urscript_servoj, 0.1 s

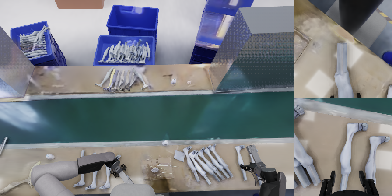R joints -61 63 57 -81 23 41 50, 248 -680 105, 34 -10 -93, 11 -98 15, 51. L joints -76 52 114 -120 7 19 -61, 233 131 25, -11 -9 -99, -64 76 0, 50. Camera 78 -29 1309, 49 -2 -87, -3 -100 1
servoj([-1.0652, 1.0921, 1.0018, -1.4114, 0.3975, 0.7071, 0.8765]) # right
rq_move(69) # right
servoj([-1.3276, 0.9025, 1.9812, -2.1000, 0.1282, 0.3388, -1.0664]) # left
rq_move(75) # left

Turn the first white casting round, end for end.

rq_move(70) # right
servoj([-1.3215, 0.9017, 1.9849, -2.0952, 0.1314, 0.3395, -1.0614]) # left
rq_move(73) # left
